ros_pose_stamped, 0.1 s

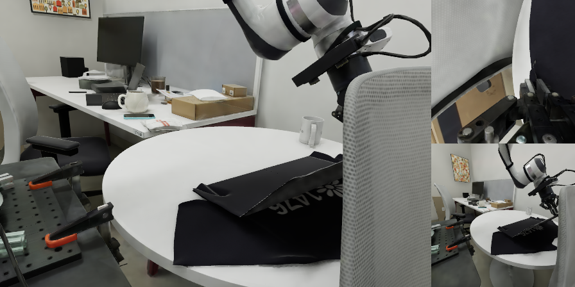R 645 -332 193, -3 -59 -81, 5 81 -59, 9. Camera 81 -541 345, 60 73 -33, 79 -61 6
pose: {position: {x: 0.6448, y: -0.3323, z: 0.1929}, orientation: {x: -0.028, y: -0.951, z: 0.309, w: 0.007}}
gripper: {position: 0.0089}

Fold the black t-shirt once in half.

pose: {position: {x: 0.6430, y: -0.3492, z: 0.1616}, orientation: {x: -0.021, y: -0.938, z: 0.347, w: 0.009}}
gripper: {position: 0.0000}
